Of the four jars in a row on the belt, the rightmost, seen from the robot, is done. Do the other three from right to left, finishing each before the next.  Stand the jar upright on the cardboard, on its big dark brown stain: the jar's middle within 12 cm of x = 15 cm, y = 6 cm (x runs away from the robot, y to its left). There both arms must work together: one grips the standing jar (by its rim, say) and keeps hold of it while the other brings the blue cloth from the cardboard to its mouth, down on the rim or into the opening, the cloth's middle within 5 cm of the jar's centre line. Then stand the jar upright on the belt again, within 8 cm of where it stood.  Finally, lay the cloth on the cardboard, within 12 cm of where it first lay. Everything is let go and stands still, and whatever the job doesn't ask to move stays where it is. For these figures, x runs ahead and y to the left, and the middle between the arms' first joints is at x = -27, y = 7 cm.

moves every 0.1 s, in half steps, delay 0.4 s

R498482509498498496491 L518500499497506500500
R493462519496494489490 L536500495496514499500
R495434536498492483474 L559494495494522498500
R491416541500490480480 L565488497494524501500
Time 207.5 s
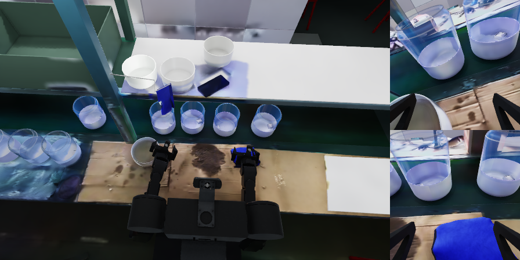C558 R574782395504537593600503494099e580793280 L463782403508536593593530481099e433790289

R491416538502490481491 L564480499497524500500
R485424542499490482485 L561482496496524499500
R488430549497490480484 L562484495496526499500
R486432555497490480491 L561484496497524500500
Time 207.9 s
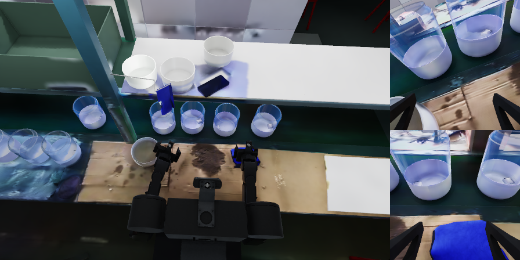C558 R574775400504544590600495498068e582792289 L473783401519542589591527468099e433790292

R488450561496492482492 L561488496496524502500
R487470569493492482492 L566492496494526501500
R487482569492492481495 L564492499496524499500
R489488573493494482500 L566500500493522499500
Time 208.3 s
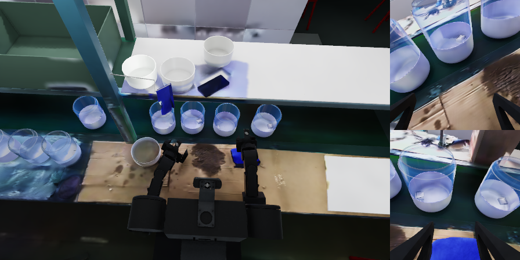C558 R571761408504546589598483504052e587789306 L485782400534546582584524452099e433790298

R487498576493494487500 L570508498490524500500
R485504575493494487500 L576506496491524498500
R485506575493494487500 L574508499493522499500
R481508574491494488500 L578510497491524498500
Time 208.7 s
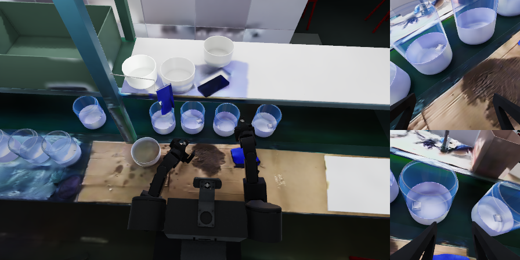C558 R569755421504548588596473510044e589782321 L497780398547549573575522437099e435789305

R483508575493496487500 L578512497491524498500
R480506575494494488500 L578516497493522499500
R474508573493494489500 L578520497492522501500
R477508573491496488500 L579520496490522500500
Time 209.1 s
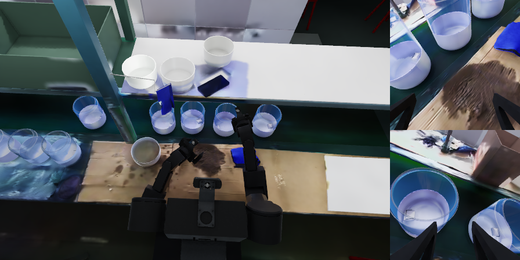C558 R567755435505551586593466515044e589775333 L512781397560552561563517424099e439789312

R480508545492496494500 L547512501494512501500
R481508531495496496500 L548516499494512501500
R485508529496496495500 L561522496493518499500
R483508535495496494500 L579522496491520498500
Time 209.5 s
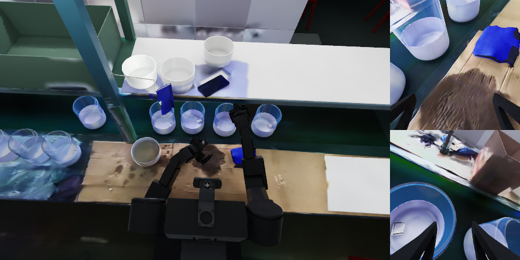C558 R565755450507554584589459518044e588767343 L528783396569554548550512414099e445788320

R483496525 L551514499494512501500
R487498510 L548518497494512501500
R489504501 L561522496494516501500
R489504501 L578524497493520499500
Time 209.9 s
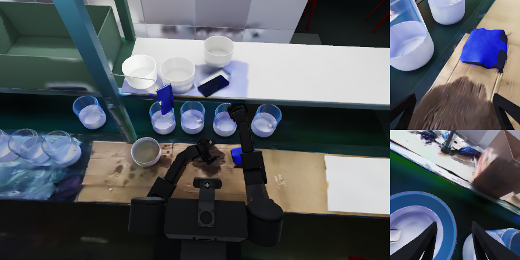C558 R564756455507555583588458520044e587764348 L538786395573555540542509410099e449786325

R490502503 L552514498494514501500
R493500502 L541518499493510502500
L544520499494512501500e513478538
L552520498494514501500e517474543
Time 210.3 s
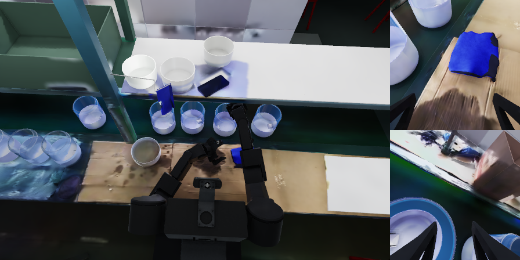C558 R563756456507556583588457521044e587762350 L549789394578556530532506406099e455785330

L545514497498512503500
L535514497496508502500
L529512495496508502500
L523510500497508500500e506482528
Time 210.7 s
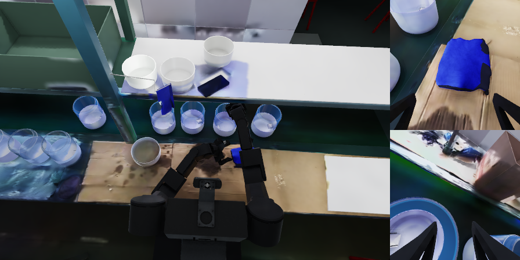C558 R562756456507556583588457522044e586762350 L558792393580556522525503403099e460782336

L520504503498506499500e501480528
L513510503499504504500
L512512501498504503500
L513512500
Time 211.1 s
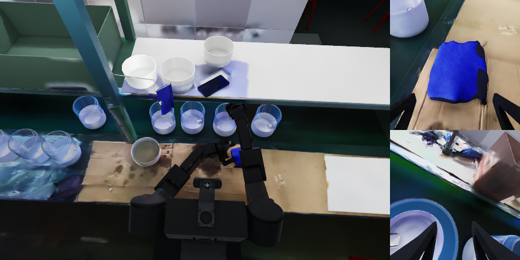C558 R562756457507556583588457522044e586762350 L564793392582555516520500402099e463779340

L516504499499504502500
L514500498e501486518
L507500501e498488516
L499504502
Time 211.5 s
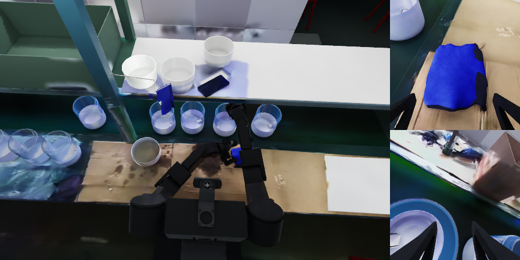C558 R562756457507556583588457522044e586762350 L566795393581557514518500402099e464777343

L494506505
L494506505
L494506505
L495506504
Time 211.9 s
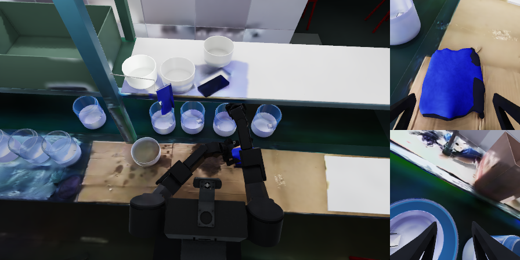C558 R562756457507556583588457522044e586762350 L569794392582556513516499401099e465775345

L498504503
hold
hold
hold
hold
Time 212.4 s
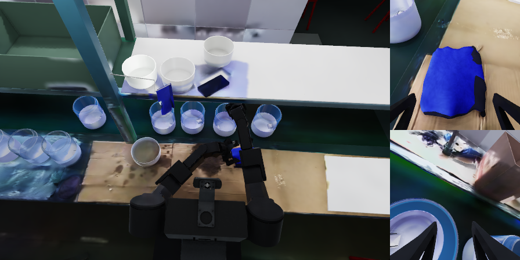C558 R562756457507556583588457522044e586762350 L568794392581557513516499401099e464775345

L512514501500498500500
L525528504500496500500
L536546503499494502500
L547548498498494499500
L539548495e528490509
L522550497e517486513
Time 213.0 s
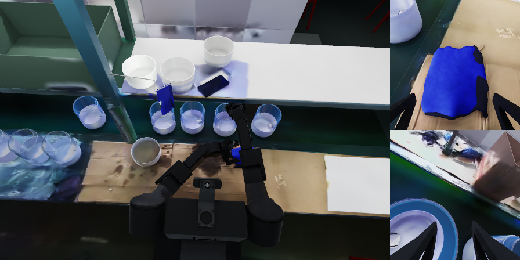C558 R562756457507556583588457522044e586762350 L568798394581557515518500402099e466775346

L511546499
L508542503
L507530498
L501526493498500506500
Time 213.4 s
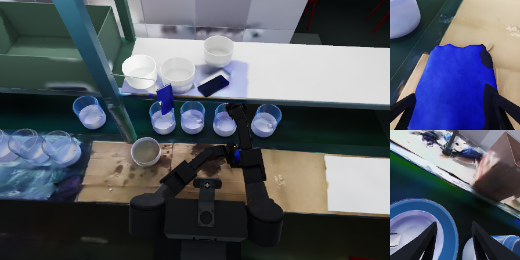C558 R562756457507556583588457522044e586762350 L575806394581556517520500402099e470774346

R506512502494502498500 L497522490498500506500
R509524505490506497500 L497520490
R517542511481510495500 L499518492498500503494
R517556513476512494500 L497516490498500503494e494494508
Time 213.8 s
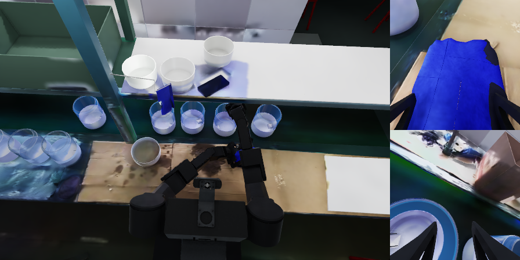C558 R562756457507556583588457522044e586761350 L577809396582555518521501402099e472772348

R516540512482508497500 L497518490e493492509
R514538508484506498500 L491518493
R515536507485508496500 L488516496
R511530506487506497500 L488516496
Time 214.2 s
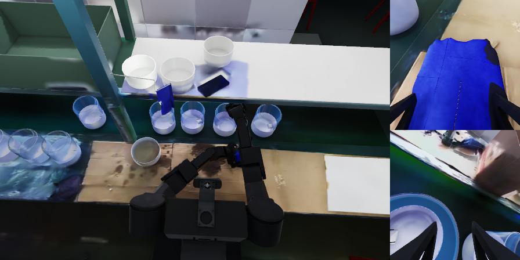C558 R565762458513564576587456522044e585759352 L577809396582555518522500402094e472772348

R506526505493504499500 L487516497498498503494
R509522505496502499500 L487514497498498503494
R509522505 L488514496e487494507
R509518505 L490514497497498500495e487492510
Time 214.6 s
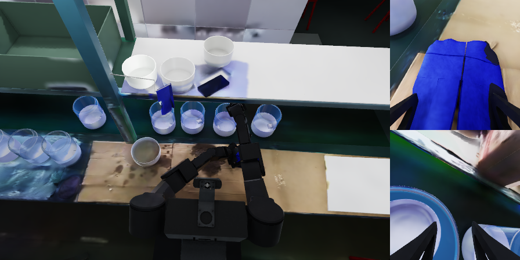C558 R567769460518570569587456522044e584757354 L578809395581555517520501402094e472771350

R510514503 L487514497499502504495
R510514503 L488514499
R512514501 L487514500
R512510501 L487514500499500504495
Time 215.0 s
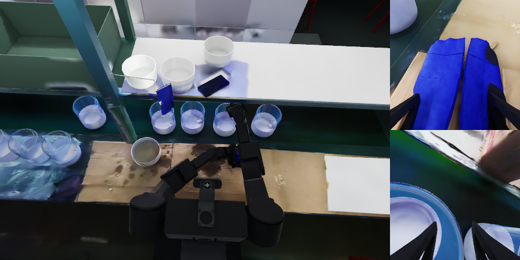C558 R568773461518572567587456523044e584756355 L577809395582555518521500402087e471771350

R510504500 L486514502499500504495
R511506499498504499460 L486514502499498504491
R508504499498504499460 L485514503499498504493
R507508498497502500471 L484514501499498504487e486490512
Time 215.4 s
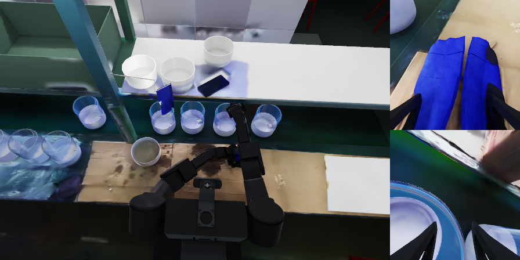C558 R568774462518572567587456523044e584756355 L577809394582555517520500402082e471770351

R502510497497500500486 L484514501498498503490e485488513
R502510497499500502486 L483514502501502506495
R504510495499500502486 L488514503
R504510495 L488514503
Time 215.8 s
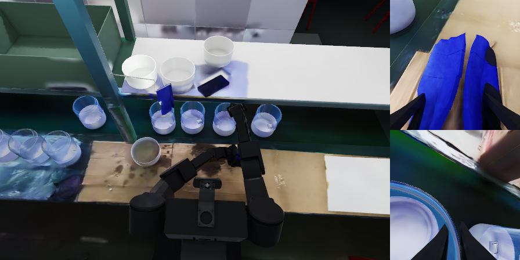C558 R569773462520571567587456521014e584755356 L577809394582555518522499402070e470770351

R502508497 L488514503
R500508497 L488514503
R500508497 L488514503
R500508497 L488514503
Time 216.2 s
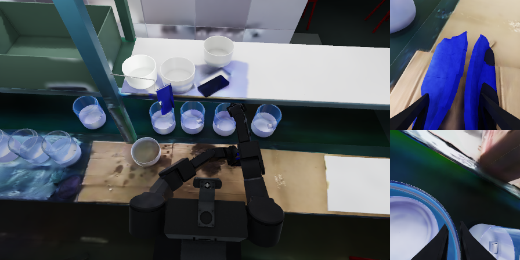C558 R570773462519571567587456522014e584755356 L577809394582555517521500402065e469769352

R500508497 L488514503
R500508497 L488514503
R500508497 L488514503
R500508497 L488514503
R500508497 L488514503
R500508497 L488514503
R500508497 L488514503499498504460
R498508496 L488514503499498504460
R498508496 L488514503499500504460
R498508496 L488514503499500504468
R500508497 L488514506499498504481
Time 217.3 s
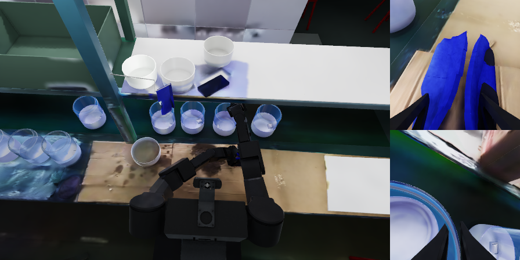C558 R570773462519571567587456522014e584755356 L577809394582555517520500402051e469769352

R500508497 L487514507499498504482
R498508496 L487514507499498504483
R498508496 L487514507499496504483
R500508497 L479496507
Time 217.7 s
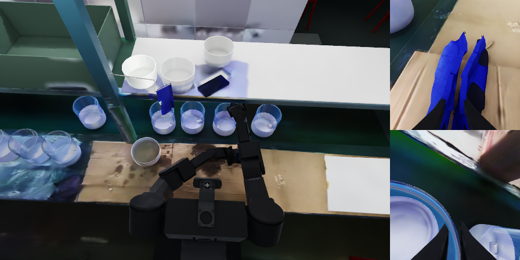C558 R570773462519571567587456522014e584755356 L577809393582555516520500402017e469769352

R500508497 L472476506
R500508497 L454458505500498500486
R500508497 L449440501501500496491
R500508497 L457428497502500491492
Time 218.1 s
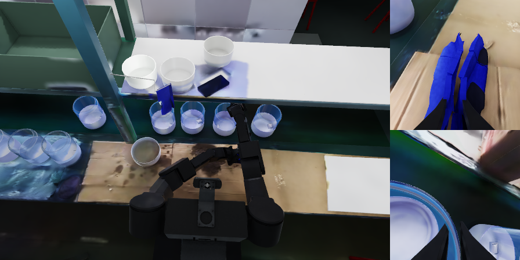C558 R570773462519571567587456522014e584755355 L577808393581556517520500402014e467769352

R500508497 L461430492504500488492
R500508497 L462432483504502485492
R500508497 L453442482504502488492
R500508497 L445442490504494488492
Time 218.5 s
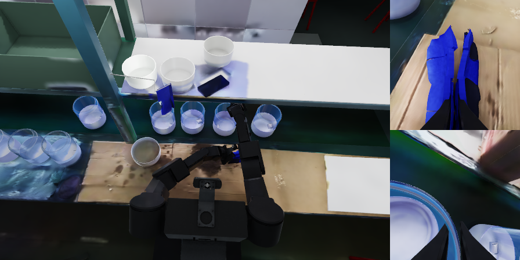C558 R570773462519571567587456522014e584755355 L563807394576563517522499403008e458770351

R500508497 L449434491504490485492
R500508497 L455428486502490484492
R500508497 L457424487502484484492
R498508496 L455420493502478484492
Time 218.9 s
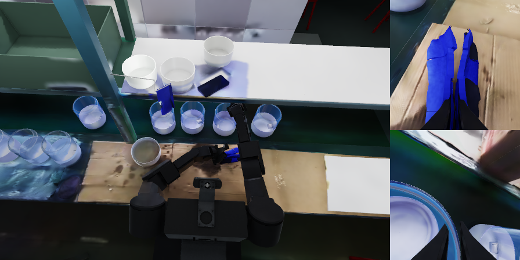C558 R570773462519571567587456522014e584755355 L548803392576562520526498404008e444772345

R498508496 L461424488502482484492
R500508497 L463422489502482484492
R500508497 L458418493502478484492
R500508497 L466422492504482485492
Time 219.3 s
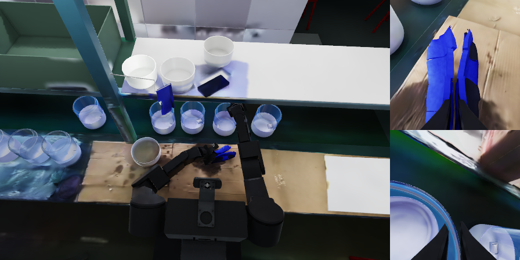C558 R570773462519571568587456522014e584755355 L534798391574561530540495409008e433774338

R500508497 L466420492504482485492
R500508497 L464416495504480485492e485512463
R500508497 L459416494504480485492e484510465
R499496494496502499490 L461414498505480484492
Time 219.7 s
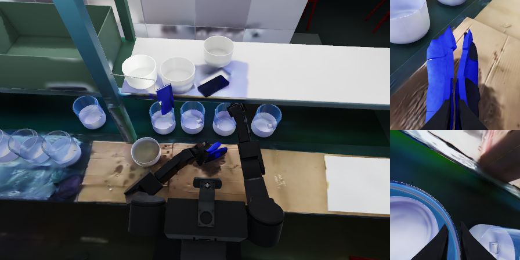C558 R570773462519571568587456522014e584755355 L524792391570560539553493416008e426776330

R501482493 L458410498505482486492
R501468496 L457408500505480486492
R493444489500500497490 L453394499505478486493
R485422483500498497490 L446384498505476486493
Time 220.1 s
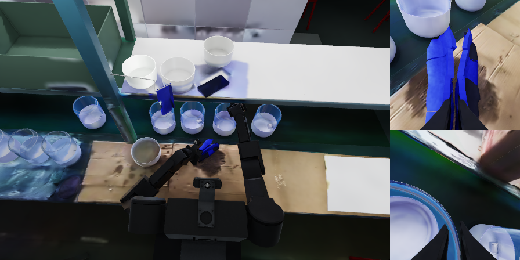C558 R570773461519572566587456522014e584755355 L512783391563560550568488428008e422778323

R465430473506492499490 L450380502508480486493
R456436466512488501490 L460390502510484487493
R448444460513486503490 L466398504510486487493
R446450456514486501490 L467394507511486489493
